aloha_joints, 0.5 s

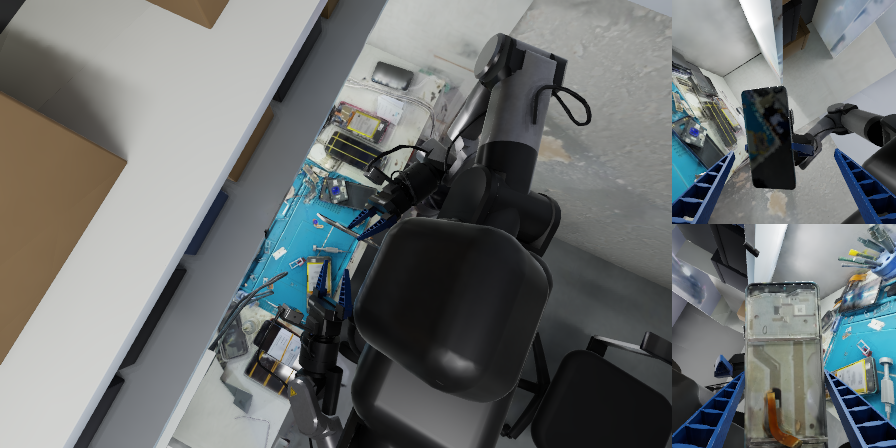R joints -29 -92 100 -124 137 58 135, 183 -117 177, 44 90 -2, 43 -23 -87, 76. L joints 16 45 -33 -125 -36 -39 -27, 187 -13 207, 30 -94 18, -51 0 86, 97. Camera 180 -3 940, 7 -14 -99, -89 -45 0
[0.287, 0.782, -0.570, -2.189, -0.628, -0.684, -0.465, 0.96, -0.515, -1.598, 1.746, -2.172, 2.384, 1.006, 2.358, 0.75]

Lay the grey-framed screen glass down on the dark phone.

[0.287, 0.784, -0.570, -2.189, -0.627, -0.684, -0.465, 0.97, -0.535, -1.722, 1.746, -2.212, 2.360, 0.954, 2.395, 0.64]
